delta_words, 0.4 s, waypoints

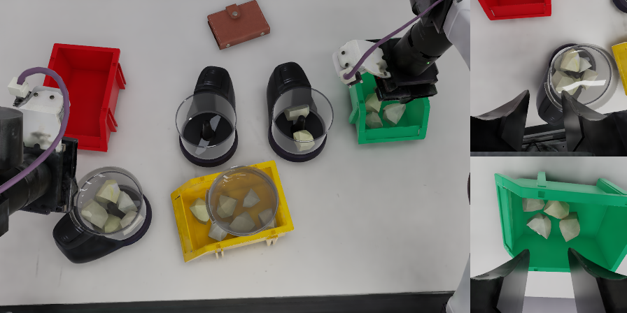R 270 765 420, -24 97 -1, -21 -4 98, 48. L -252 697 229, 10 81 57, 98 0 -17, 40. Camera 868, 0 93 36, 100 0 0

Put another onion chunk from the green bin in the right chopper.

R right 7 down 47 near 7 tipnear 6 close 1 L right 0 tipaway 0 open 1
